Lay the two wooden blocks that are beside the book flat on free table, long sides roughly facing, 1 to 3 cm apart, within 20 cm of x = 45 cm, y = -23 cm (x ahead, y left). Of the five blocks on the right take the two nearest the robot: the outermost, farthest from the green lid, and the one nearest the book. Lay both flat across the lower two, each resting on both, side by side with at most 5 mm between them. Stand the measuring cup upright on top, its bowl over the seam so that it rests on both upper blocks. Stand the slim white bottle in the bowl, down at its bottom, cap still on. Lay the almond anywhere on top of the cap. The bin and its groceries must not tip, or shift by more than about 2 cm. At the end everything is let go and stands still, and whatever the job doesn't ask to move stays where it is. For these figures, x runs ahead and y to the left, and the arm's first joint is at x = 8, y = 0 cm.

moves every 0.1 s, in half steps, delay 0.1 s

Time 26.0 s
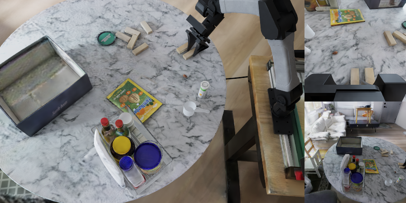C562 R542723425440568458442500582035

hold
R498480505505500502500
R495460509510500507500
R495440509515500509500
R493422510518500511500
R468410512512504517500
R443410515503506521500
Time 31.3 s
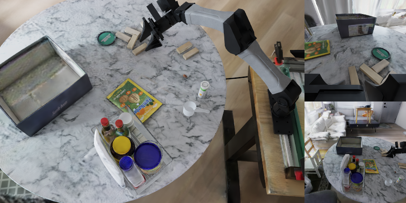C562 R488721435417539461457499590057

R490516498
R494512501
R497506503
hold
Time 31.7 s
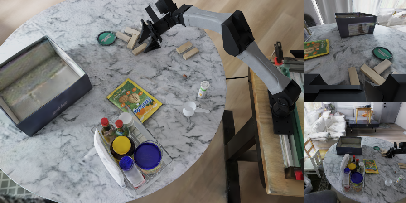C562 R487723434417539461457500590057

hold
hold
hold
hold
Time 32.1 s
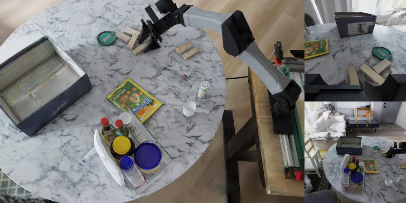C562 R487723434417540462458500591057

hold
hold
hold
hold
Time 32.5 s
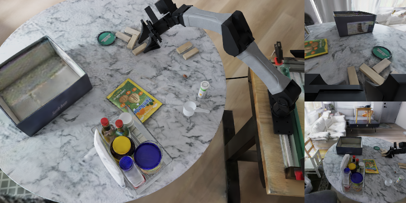C562 R487724434417541463459499591057

hold
R500498500498500501495
R500498500498500501495
R499498498498500501491
R500498500500500500491
R500498500500500500491
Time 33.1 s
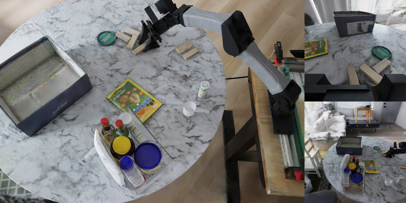C562 R487724434417541463459500591043

R500498500500500500491
R500498500500500500491
R500498500500500500491
R500498500500500500491
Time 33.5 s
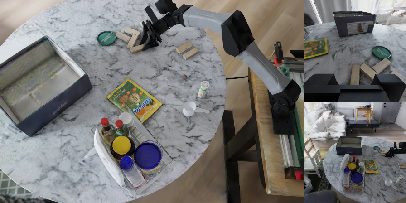C562 R487723434417541463459500591027

R500500500500500500491
R500500500500500500491
R500500500500500500495
R500500500500500500495
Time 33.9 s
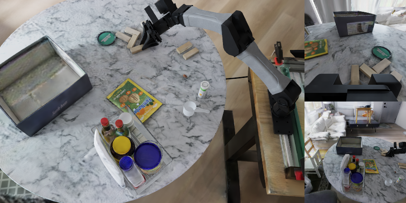C562 R486723434417541463459500591021

R500500500500500500495
R500500500500500500505
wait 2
R498480501502500504500
R497460503505500506500
R496440502506500508500
R498418501509502509500
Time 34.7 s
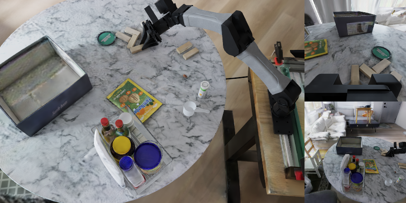C562 R486723435417541463459500591021

R512410501507516510500
R527404501507532510500
R549416497500544504500
R562438496493550499500
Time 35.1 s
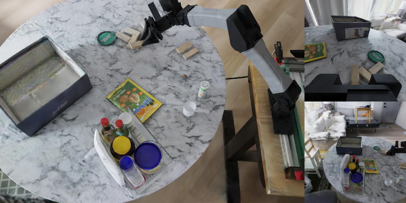C562 R488715435411537472467492594021

R573464497489552496500
R579480499487554495500
R582486502488556497500
R583480504490556498500
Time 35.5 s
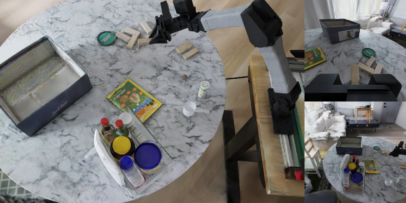C562 R497712433407536493490494599021

R586476505493556499500
R586474505495556502500
R587476507495556504500
R588482504495556502500
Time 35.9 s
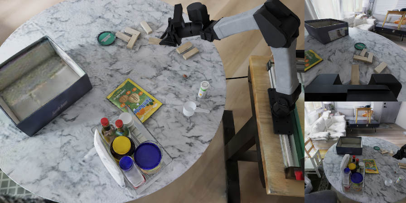C562 R509711432408536516515497599021

R589486503494556501500
R589486503496556502500
R588484506497558503500
R587486502497556503500
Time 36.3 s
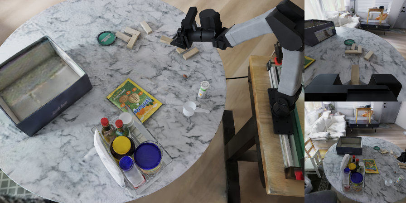C562 R522711432415537538541499591021

R584492501497556503500
R584494501498556505500
R580500501498556505500
R575504501500554504500
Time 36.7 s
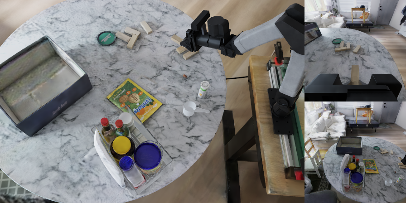C562 R531711432426537556560501580021

R558500502500542504500
R543508502500530500500
R529510502500522500500
R523514498499516498500
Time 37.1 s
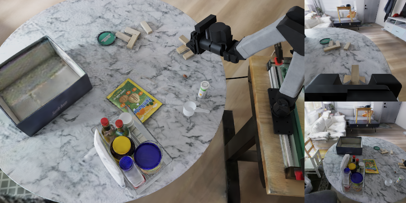C562 R539714432440538570576501565021

R522524495497512497500
R522532495496510495500
R521536493495508494500
R520538491495506494500
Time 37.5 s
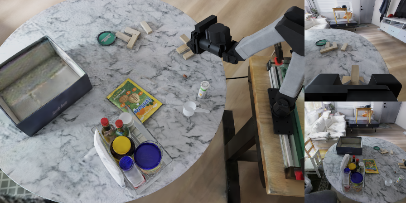C562 R540715433443537573580501561021

R518534492495506494500
R517530490496506495500
R517524490498504495500
R516518491
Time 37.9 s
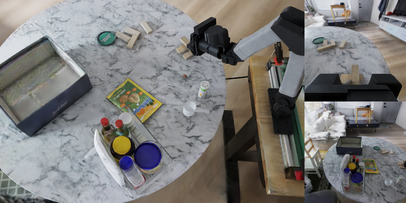C562 R540718433445539574581501559021

R516516493
R516516491
R516516491
R514514492
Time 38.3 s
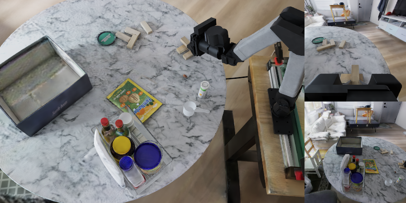C562 R541718433446539574581501558021

R508508494
R504504498
hold
hold
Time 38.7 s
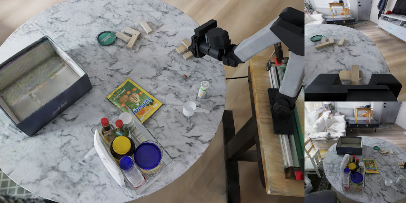C562 R542720432447541574581500558021

hold
hold
R500500500500500500521
R500500500500500500521
R500500500500500500514
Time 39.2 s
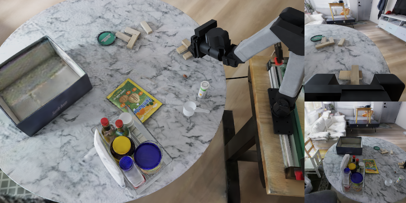C562 R542720432447541574581500558036

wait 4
R496480502502500505500
R495458504506500508500
R495438504510500513500
R495418504512500517500
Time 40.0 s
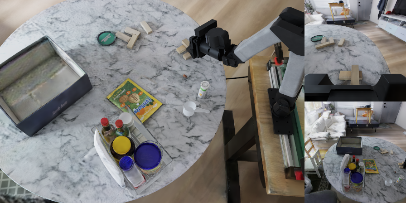C562 R542719432447540575581500558042

R470416516508502512500
R447426528502504505500
R442438531501504506500
R429450541501506508500
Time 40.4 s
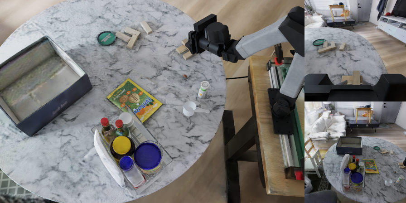C562 R539711433447538575582500558042

R429482541496506502500
R426498540496506500500
R422496542496506502506
R417490544496508502506
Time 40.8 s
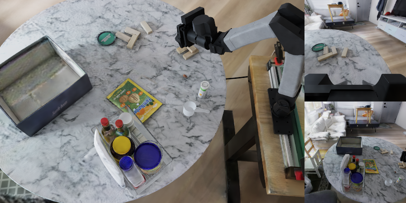C562 R528710439449541576583500556043

R419490544497508503500
R419492544497508503500
R421494545496506502500
R427494542496506502500
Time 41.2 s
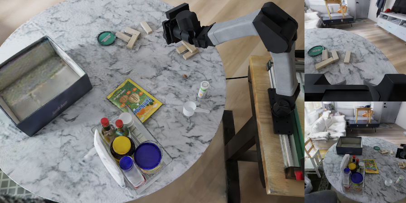C562 R516712445452545576584499554049

R446490531498506505500
R452488526498504505500
R455490523
R455490523500504504500
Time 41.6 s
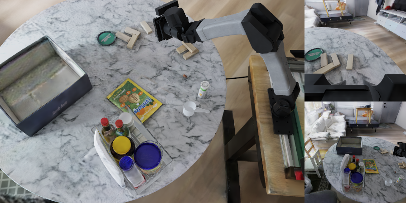C562 R508714450454547575585499552049

R462492517
R467492515499504503500
R471492513
R472488515
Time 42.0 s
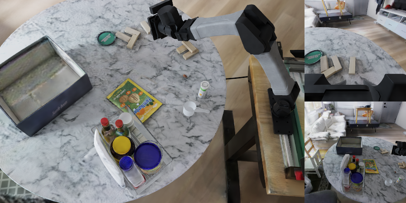C562 R503715452456548576586499551049

R474488514
R475490512
R476492511499502503500
R482492508
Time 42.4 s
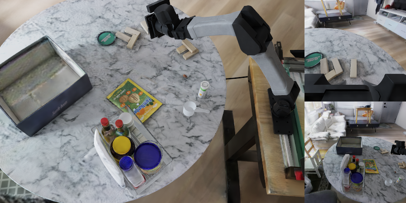C562 R500715454456548576586499551049

R485490507
R488488503
R488488503
R488490503
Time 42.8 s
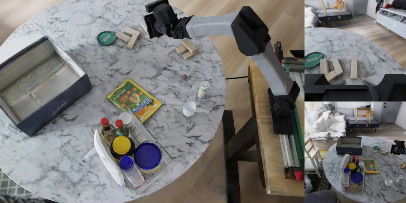C562 R500715454457549576586499550049

R491490504
R496496502
hold
hold
